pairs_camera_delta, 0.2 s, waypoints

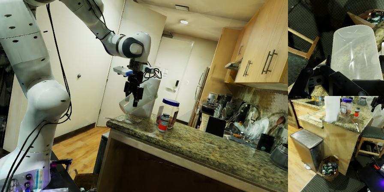R -68 40 946, -18 96 21, -52 -27 81, 82. Camera 341, 26 -95 -15

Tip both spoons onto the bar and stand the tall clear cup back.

position x=+48 y=+16 z=+3 rotation rx=+3.7 ry=-0.1 rz=-6.9 grip=-39
